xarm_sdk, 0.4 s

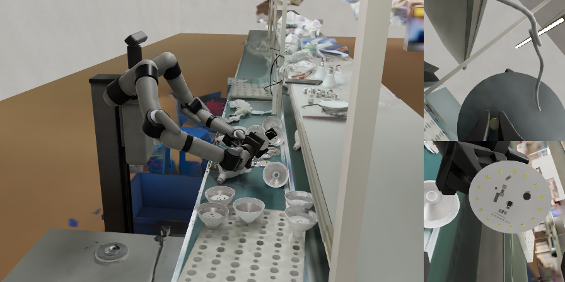R 494 -139 261, 35 92 -19, 43 2 90, 89. L 524 -51 251, 27 -86 44, -62 19 76, 6. Camera 482 -1755 879, -9 93 -34, 100 10 0
right.set_servo_cartesian([494.2, -139.5, 261.0, 102.0, -22.8, 154.4])
right.set_gripper_position(838)
left.set_servo_cartesian([524.0, -51.3, 251.5, 60.3, -28.5, 33.0])
left.set_gripper_position(57)

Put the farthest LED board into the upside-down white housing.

right.set_servo_cartesian([493.3, -132.1, 265.3, 96.3, -24.2, 155.4])
right.set_gripper_position(850)
left.set_servo_cartesian([523.4, -60.7, 255.2, 57.5, -28.5, 33.1])
left.set_gripper_position(0)
